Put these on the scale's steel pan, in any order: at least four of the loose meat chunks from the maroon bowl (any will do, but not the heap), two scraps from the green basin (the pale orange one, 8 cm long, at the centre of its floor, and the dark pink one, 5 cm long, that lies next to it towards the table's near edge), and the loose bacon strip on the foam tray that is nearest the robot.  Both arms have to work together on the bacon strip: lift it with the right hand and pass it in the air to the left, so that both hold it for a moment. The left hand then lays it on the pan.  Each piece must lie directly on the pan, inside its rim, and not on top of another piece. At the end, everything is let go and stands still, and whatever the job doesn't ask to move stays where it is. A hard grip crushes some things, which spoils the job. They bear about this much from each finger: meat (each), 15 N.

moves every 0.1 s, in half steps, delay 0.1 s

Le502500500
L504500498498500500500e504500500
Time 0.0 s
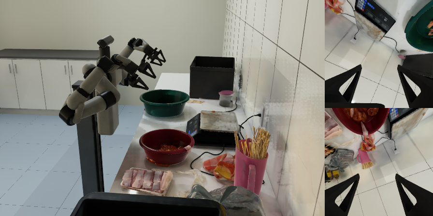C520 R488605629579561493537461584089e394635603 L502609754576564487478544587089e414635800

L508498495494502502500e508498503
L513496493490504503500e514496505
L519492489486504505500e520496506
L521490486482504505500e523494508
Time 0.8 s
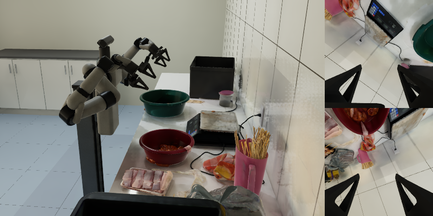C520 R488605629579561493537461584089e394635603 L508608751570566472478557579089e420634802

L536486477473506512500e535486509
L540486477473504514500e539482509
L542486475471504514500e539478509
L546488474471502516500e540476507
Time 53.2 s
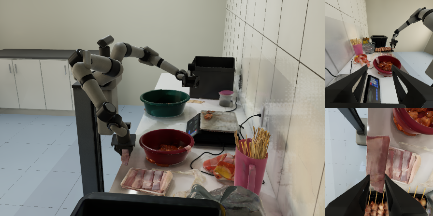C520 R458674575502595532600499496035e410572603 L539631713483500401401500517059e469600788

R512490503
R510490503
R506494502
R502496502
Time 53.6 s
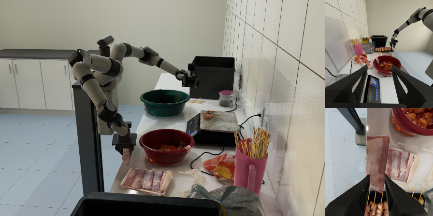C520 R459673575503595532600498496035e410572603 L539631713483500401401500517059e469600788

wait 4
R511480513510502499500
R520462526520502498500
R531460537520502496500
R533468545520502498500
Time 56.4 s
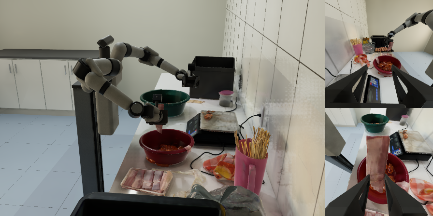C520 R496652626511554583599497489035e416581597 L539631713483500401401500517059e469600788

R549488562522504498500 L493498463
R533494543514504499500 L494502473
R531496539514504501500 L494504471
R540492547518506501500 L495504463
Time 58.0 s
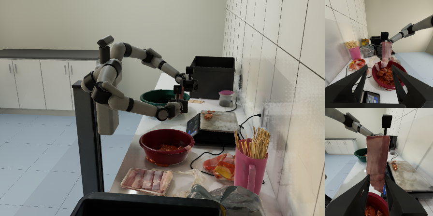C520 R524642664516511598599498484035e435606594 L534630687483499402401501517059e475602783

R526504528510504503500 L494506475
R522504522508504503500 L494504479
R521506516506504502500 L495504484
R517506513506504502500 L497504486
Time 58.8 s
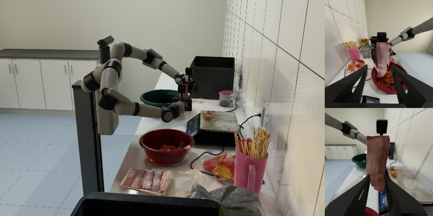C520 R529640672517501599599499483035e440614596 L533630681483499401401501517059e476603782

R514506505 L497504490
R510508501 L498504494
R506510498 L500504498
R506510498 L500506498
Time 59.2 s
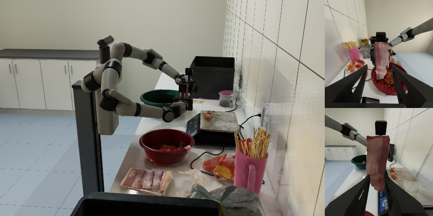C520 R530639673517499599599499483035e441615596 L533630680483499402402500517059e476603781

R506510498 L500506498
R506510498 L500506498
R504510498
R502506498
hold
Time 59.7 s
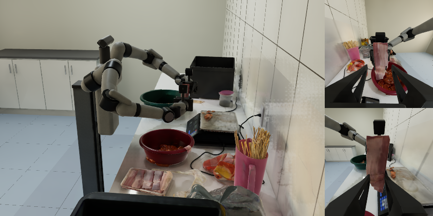C520 R531640673518499598598500482035e441615596 L533631680483499401401500517059e476603781

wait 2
L495500486
L492500475
L490498477
L492498479
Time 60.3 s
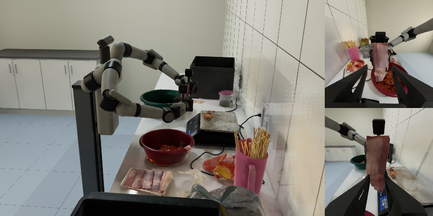C520 R531640673518499598598501482035e441615596 L532631677483499401401500517059e477603780

L495498482
L493498481
L495498488
L495498490
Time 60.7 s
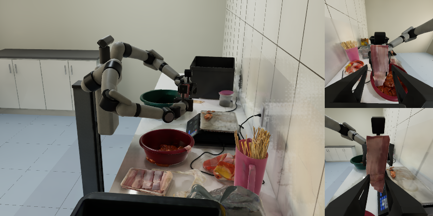C520 R531640673518499598598501482035e441615596 L531631674483499401401500517059e478604779

L495500488
L495498486
L495498486
L497498492
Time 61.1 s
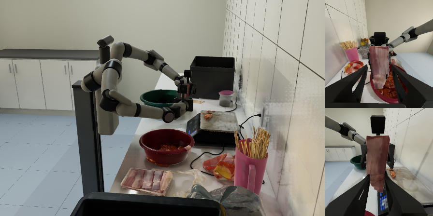C520 R531640673518499598598501482035e441615596 L531631671483499401401500517059e479604778

L496498496
L498498500500502500495
L498498500500502500495
L498498500500500500494
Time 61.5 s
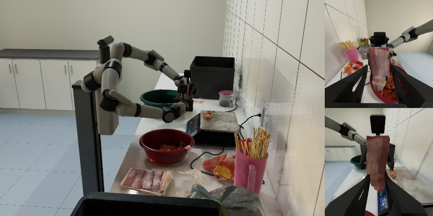C520 R531640673518499598598501482035e441615596 L530631670483499401401500517056e479604778

L500498500500500500494
L500498500500500500494
L500500500500500500494
L500500500500500500494
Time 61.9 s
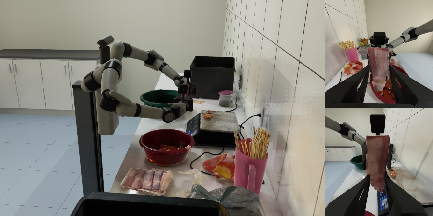C520 R531640673518499598598501482035e441615596 L530631670483499401401500517047e479604778

L500500500500500500494
L500500500500500500494
L500500500500500500494
L500500500500500500494
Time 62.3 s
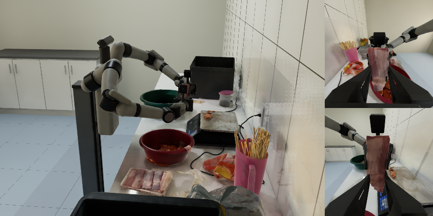C520 R531640673518499598598501482035e441615596 L530631670483499401401500517038e479604778

hold
hold
hold
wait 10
R500500500500500500521
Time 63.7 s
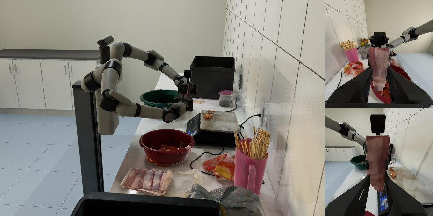C520 R531640673518499598598501482035e441615596 L530631670483500401401500517035e479604778

R500500500500500500521
R500500500500500500513
hold
hold
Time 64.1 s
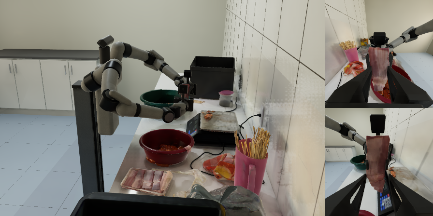C520 R531640673518499598598501482055e441615596 L530631670483500401401500517035e479604778

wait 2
R494502477
R490504453
R484512447492496497500 L517512513512494497500
R481516456484490495500 L534526525522490496500
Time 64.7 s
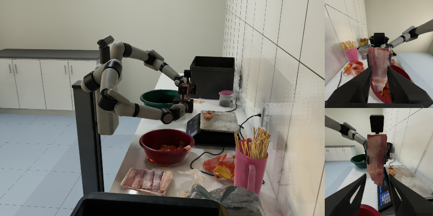C520 R531642667519501598598501481055e439614596 L530631670483501401401500517035e479603778

R480518468477484492500 L553532536531484494500
R480520470471482492500 L561538543535480493500
R487506483481488492500 L536522527523488494500
R489510485481488492500 L536520525520490496500
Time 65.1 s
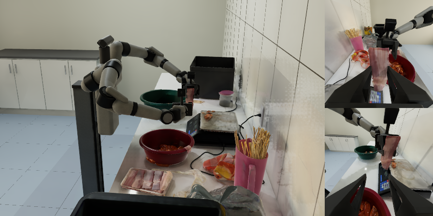C520 R528646661511515598599495489055e438611595 L538638676492521403400500508035e478598777

R481524480472482494500 L548534534531486494500
R487514485480486494500 L540524527522488496500
R489510487480486494500 L536518523521488494500
R481522482472482494500 L544530528529486494500
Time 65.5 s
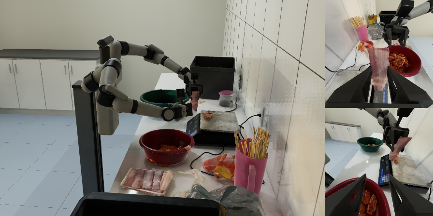C520 R526649658505527596600490497055e439609595 L545643682499535406400502501035e478595777

R487514487480488494500 L536520523520488496500
R489512485480488494500 L538518523521488494500
R481522480472482494500 L546532530529486494500
R487512485480486494500 L534522523520490496500
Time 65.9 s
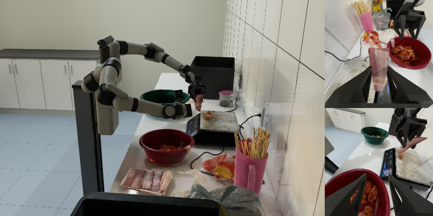C520 R523654654497544590599487509055e439608595 L553649687509552415400506493035e479592774

R489512485481486492500 L534518523521490494500
R482524479471482492500 L546530530531486494500
R487512485480486494500 L536520523520488496500
R487510487480486494500 L535516519521490494500
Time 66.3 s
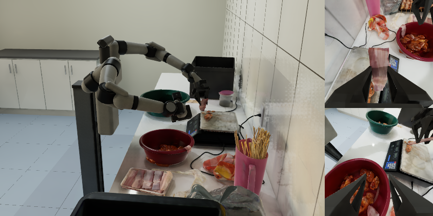C520 R521658650492558581597486519055e439606595 L560655693517566427401510486035e481590770

R481520482473482492500 L544530530529488494500
R483512489482486495500 L534520521520490496500
R485508491484486497500 L534520521516492495500
R481518484476482496500 L546532532523490494500
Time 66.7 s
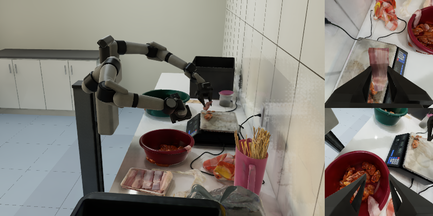C520 R520661646490569571595485528055e439605595 L567660697523576439403515481035e483590765

R483516489478482494500 L544532532522488496500
R483514491480484494500 L540532527520490496500
R479522486476482496500 L546538530524490496500e521524464
R479518486478484496500 L544536530522488496500
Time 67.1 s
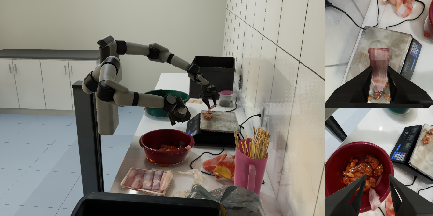C520 R518665643487580559591486538055e439604595 L576665704531584454405523478035e486591759

R479518484478482496500 L536540523522488498500
R479520482476482494500 L534536521524488498500
R481518486478484496500 L527528514520490498500
R483516489480486496500 L522522506518492497500
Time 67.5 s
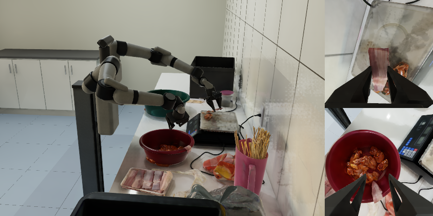C520 R515669639486589544587490548055e438602595 L584672711536589473408529474035e489595750

R485516487480486496500 L519522508520490498500
R483516487480488496500 L515520507518490497500
R487510491486490499500e500484504 L510516499510494499500
R489508493488492499500 L506512498506496498500
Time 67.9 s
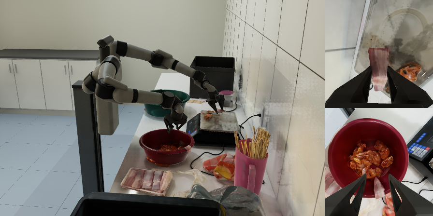C520 R514672637486594532583493556055e438601595 L588676714539591487410534473035e491598742

R497506490488492495500 L504514502506496498500
R495506492488490495500 L504514502504496498500
R492508495488490497500 L502514502504496498500
R490510495488492499500 L504514502504496498500
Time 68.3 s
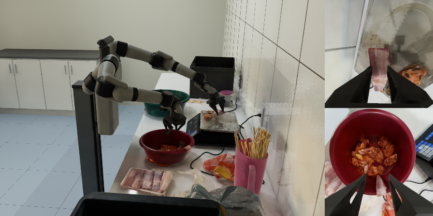C520 R512674634486597522580497560055e438599596 L589678714540591492411537472035e491599738

R490508495490492499500 L504512502
R492504497494496500500 L500510500502498500511
R494500500 L500506500500498500511
R496500500 L502502500500500500507
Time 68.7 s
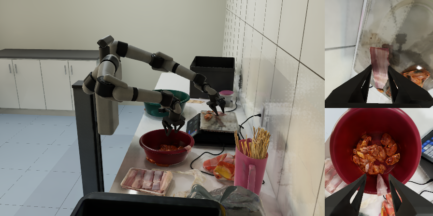C520 R511675633487598517578499562055e437599596 L589679714541591495412538472041e491600736

hold
R496500502
R496500502 L498504498
L498504500
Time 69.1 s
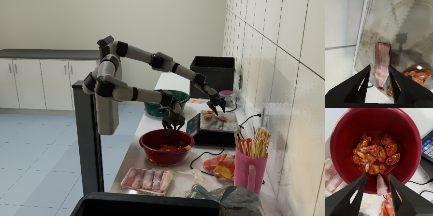C520 R511675634487598517578500563055e437599596 L590679714541591496412538472044e491600736

hold
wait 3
R495516514502508500500 L498478500
R490530529506516502500 L496454498
R485540543508520503500 L482446523
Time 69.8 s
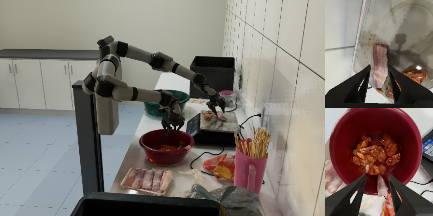C520 R511676635487598517580500560055e437599596 L589679713540592494411537473044e491599738

R482544547510522505500 L468446546
R483538543510518503500 L469462562
R487536539508520503500 L468472570502494498500
R487538543508520503500 L463476565
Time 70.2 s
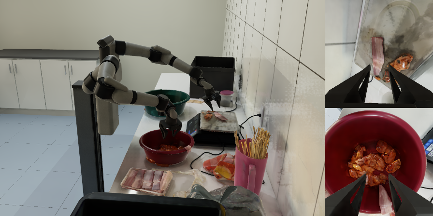C520 R508684642488597523588499547055e437601596 L581671719539592493411536473044e488591749

R482540545510520505500 L459480563
R482540547512520505500 L460480569
R484540547510522503500 L458480569
R484540549510520503500 L459480563
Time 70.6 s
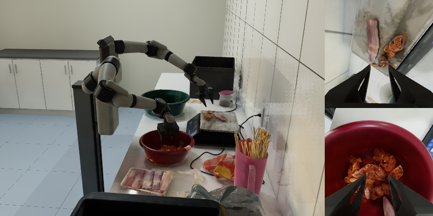C520 R505692649491595529594499533055e437605596 L572669730539592494411536472044e482585762

R482538551512520505500 L461480561
R484538547510522503500 L459480561
R482538547510520503500 L459482561
R487524533508512505500 L459482561
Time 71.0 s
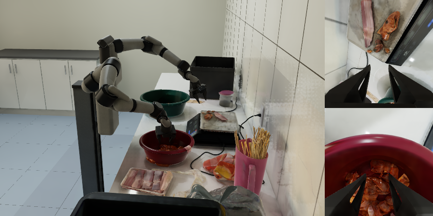C520 R502699657494594535598499519055e438610596 L563667741539592495411536472044e474580771

R495508516504504502500 L457480559
R502500506 L457480557
R502500504 L459480559
L459482559
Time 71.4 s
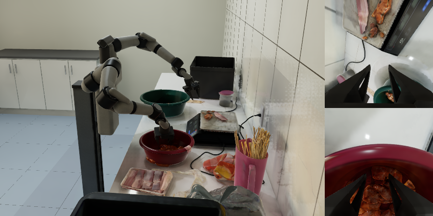C520 R501701660494593537599500516055e439612596 L553665752539592495411536472044e464575779

L462482555e447490536
L477486538e464496525
L482488529
L480492525
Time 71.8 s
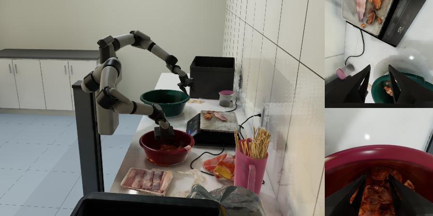C520 R501701660494593537599500516055e439612597 L547663761540591495412537471044e455573785

L476492526
L482492527
L486492519
L489494511
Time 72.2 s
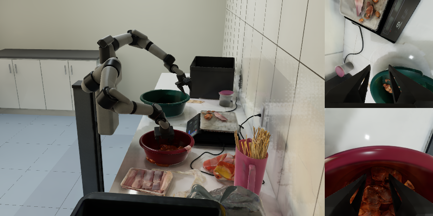C520 R501701661494593537599500516055e439613597 L543662766540591495412537471044e451572786

L489496513
L489494513
L489494513
L489494511
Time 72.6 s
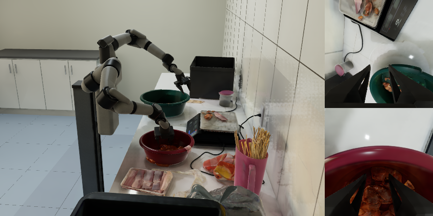C520 R501701661494593537599500516055e439613597 L541662768540591495412537471044e449572787

L493496508
L496496502
hold
hold
